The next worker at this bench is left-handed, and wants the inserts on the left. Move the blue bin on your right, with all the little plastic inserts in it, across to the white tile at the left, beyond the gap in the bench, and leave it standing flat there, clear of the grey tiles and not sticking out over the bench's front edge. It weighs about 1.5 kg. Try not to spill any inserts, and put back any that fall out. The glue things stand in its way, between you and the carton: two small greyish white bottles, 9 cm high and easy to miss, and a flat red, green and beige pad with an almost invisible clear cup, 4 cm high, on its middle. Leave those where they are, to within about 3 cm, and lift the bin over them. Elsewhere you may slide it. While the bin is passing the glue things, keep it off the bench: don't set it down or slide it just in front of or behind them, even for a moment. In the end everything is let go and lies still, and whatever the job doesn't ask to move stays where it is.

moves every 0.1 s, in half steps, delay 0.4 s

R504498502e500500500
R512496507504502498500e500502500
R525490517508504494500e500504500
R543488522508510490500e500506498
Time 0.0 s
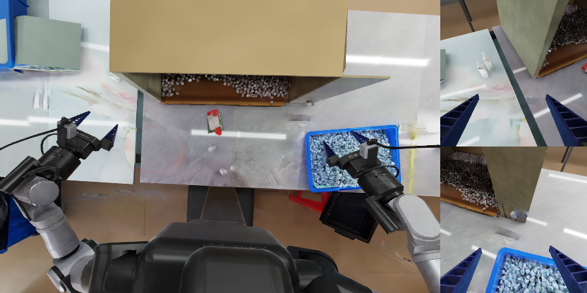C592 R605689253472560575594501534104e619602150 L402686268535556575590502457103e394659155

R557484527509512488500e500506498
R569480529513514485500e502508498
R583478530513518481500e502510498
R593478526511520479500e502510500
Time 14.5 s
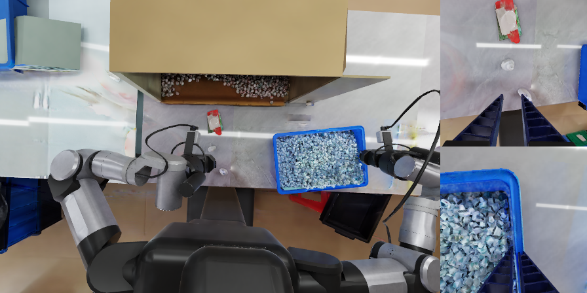C592 R650725238503597524600496505010e620636169 L490700233524596517597476496029e410644229

R474492507500500508491 L526502489498500498500
R474492509500500508491 L526504489498498498500e523488515
R474492509500498508491 L526504491496498498500e525484519
R474492509500498508491 L526504491
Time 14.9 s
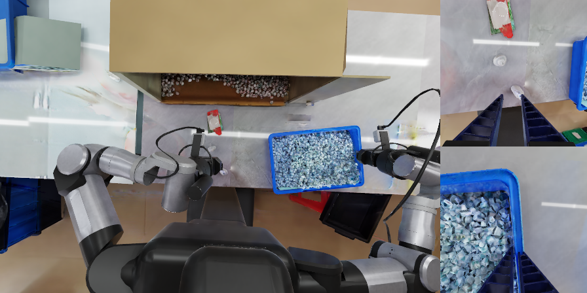C592 R647725238499597523600500505009e620636170 L494700230524596515597476498029e414643232

R472492509500500508490 L528506489
R472492509500500508490 L528506489498500500500
R472492509500500508490 L526506491
R472492509498500508490 L526508493498498500500e525492511
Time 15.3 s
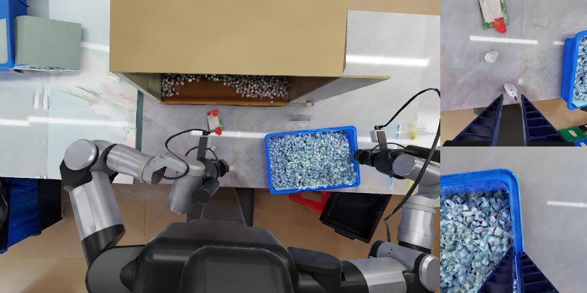C592 R642725238494597522600505504010e620636170 L500701228525596513597475499029e420642235

R470492509498498508490 L526508491e523490511
R472492509500500508490 L526508493
R474492509500500508490 L528510493498500498500
R472490509500500508490 L526510493
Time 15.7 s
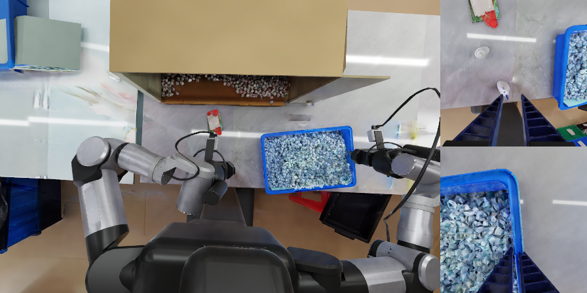C592 R638725238489597520599510504011e620637170 L506702225525596512597475500029e426644236

R472490509500500508490 L526512493
R472492509500498508490 L526512493
R472492509500498508490 L526512495e522498505
R474490509500500508490 L526512495e520496505
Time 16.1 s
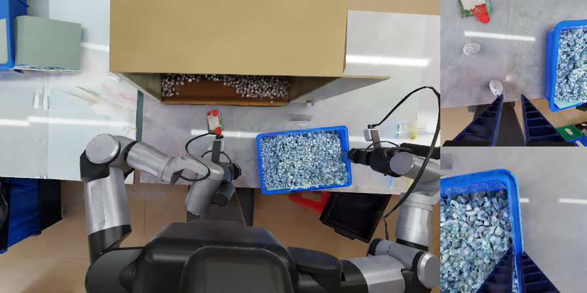C592 R634725238485597519599514503011e619637171 L510704224525596511597475501029e430643238

R482490509 L516508497
R482492509500498506490 L514508497498500498500
R478492509500498506490 L518510497
R480492507 L516510495
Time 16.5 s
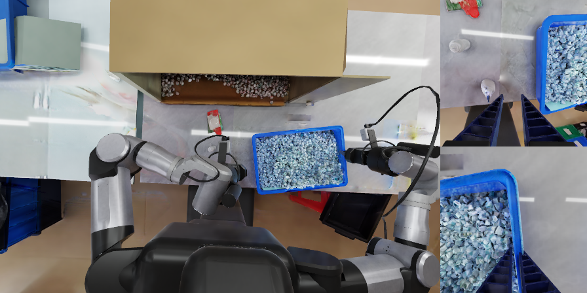C592 R629725238480596518598519503012e619638171 L516707223525596510597474501029e436645238

R482490507500500506490 L514510495
R484492507500500506490 L514510497
R484492509 L514508495
R486492509502500504490 L512506495
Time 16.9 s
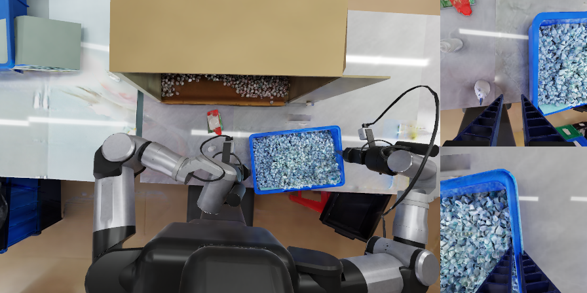C592 R626725238478596518597522503013e619639172 L519708222526596510597474501029e439645238

R486492507 L512506497
R488492507500500504490 L510506498
R488490509 L510506498
R488490509500498506490 L510506498
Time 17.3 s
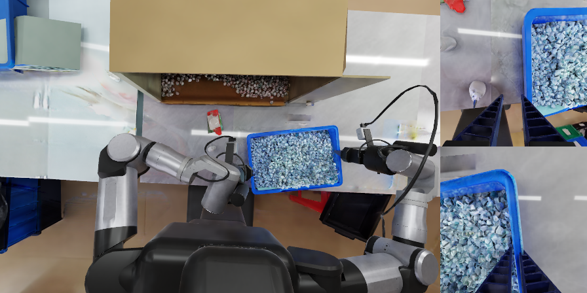C592 R623725238476595517597524502013e619639172 L521710222526596510597474501029e441646238

R488492507 L510506498
R488492507 L508504498
R490492506 L506504498
R492492506 L506504498
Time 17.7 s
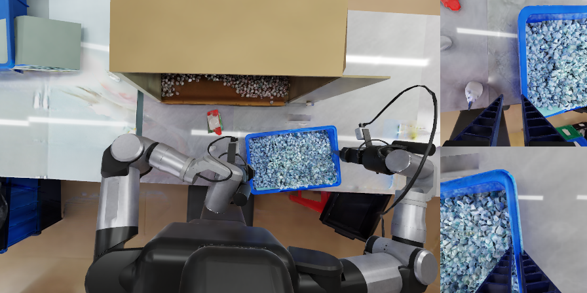C592 R622725238474595517597526502013e619639172 L523711222526596510597474502029e443647238

R492492506502500504490 L508504498
R490492506 L508504498
R490492506 L506504498
R490492508 L506504496
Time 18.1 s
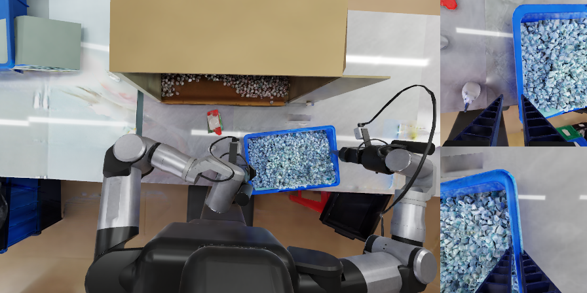C592 R621725238473595516596527502013e619639172 L524712222526596510597474502029e444647237

R490492508 L508504496
R492492508502500504490 L508504498
R492492508 L508504498
R492490510 L508504498
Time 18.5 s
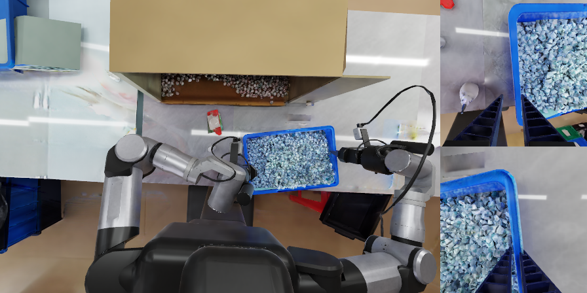C592 R620725238472595516596528502013e619640172 L525713222526596510597474502029e445648237

R492490510 L506502498
R494492508
R494492508
R494490508
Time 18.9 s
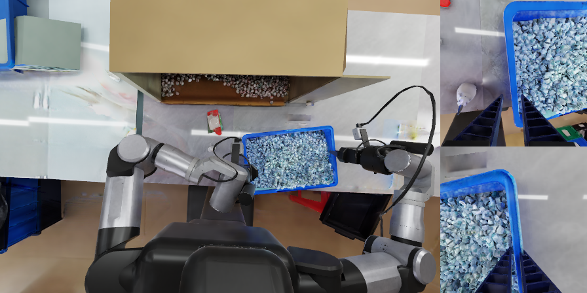C592 R619725238471594516596529502014e618640172 L526714221526596510597474502029e446648237

R496492508
R498496504
hold
hold
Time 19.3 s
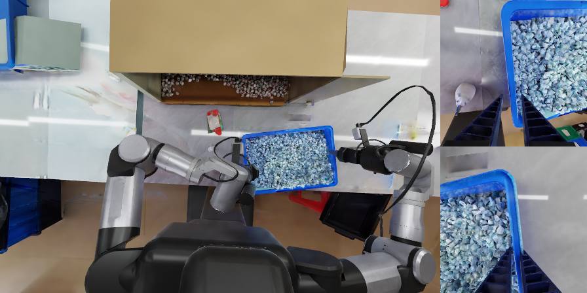C592 R618725238471594517596529502014e618640172 L527714221526596510597474502029e446648237

hold
L502508490496496500505
L503514480492494500505
L503514478492494500500
L503516482494494500500
L503518482494494498500
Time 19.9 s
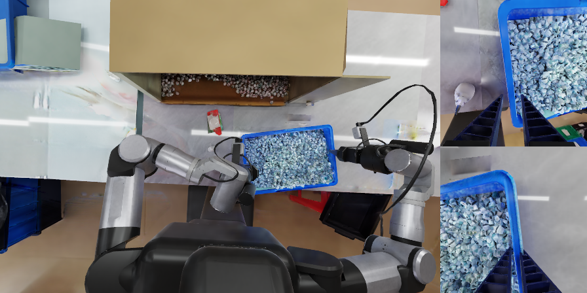C592 R618724239470594517595530502014e618640172 L527714221526596509596474502030e446649237

L503518484494494498500
L502510490
R500500500498500500514 L502510496
R500500500498500500514 L504516500
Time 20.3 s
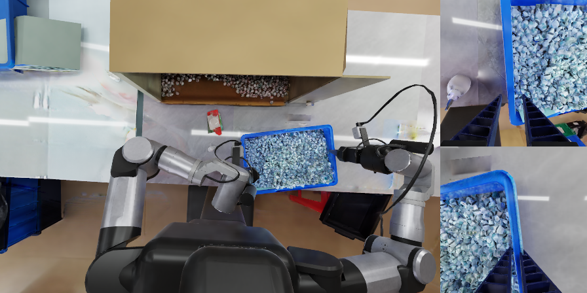C592 R618724239470594517595530502014e618640172 L528717217526596506596474507033e447651235

R502502498500500500510 L504518498
R502506492 L504514498
R502504496 L502512500
R500506500498498500500 L502512500
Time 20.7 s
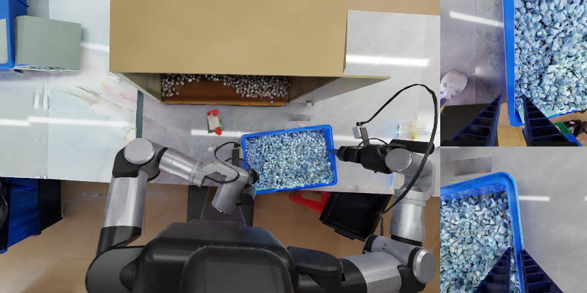C592 R618723240470594517595530503021e619640172 L529720215527596504596473510033e447653234

R500508500500494500500 L502512500
R498508498500494500500 L502510500
R500508496 L502508500
R500506498500496500500 L502508500e504492504
